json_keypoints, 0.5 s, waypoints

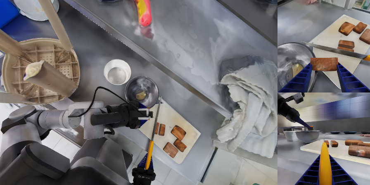R 151 -122 34, 91 35 21, 36 -93 0, 19. L 311 22 106, 52 -65 -56, -79 -61 -4, 55. Camera 213 147 760, 24 -5 -97, 56 -81 18
{"right": {"points": [41.1, -163.6, 8.6, 143.8, -103.5, 33.8, 157.7, -140.0, 33.7]}, "left": {"points": [248.9, 100.0, 173.0, 281.9, -0.3, 104.8, 341.0, 45.1, 107.4]}}

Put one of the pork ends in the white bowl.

{"right": {"points": [41.1, -163.6, 8.6, 147.1, -112.3, 33.8, 154.3, -131.0, 33.8]}, "left": {"points": [285.1, 170.1, 174.5, 370.2, 103.6, 110.8, 394.4, 172.0, 113.0]}}
